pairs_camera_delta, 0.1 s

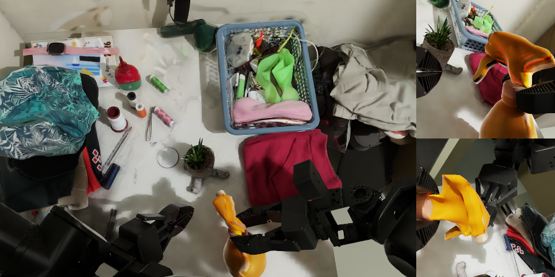R 58 178 697, -86 26 43, 18 -65 74, 35. L -46 146 750, 63 -38 67, 15 91 37, 0. Camera 855, 3 -32 -95

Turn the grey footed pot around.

R: position x=+0 y=+0 z=+0 rotation rx=-0.1 ry=-0.1 rz=+0.0 grip=-15 | L: position x=-17 y=-18 z=-5 rotation rx=-8.7 ry=-7.7 rz=-11.5 grip=+11
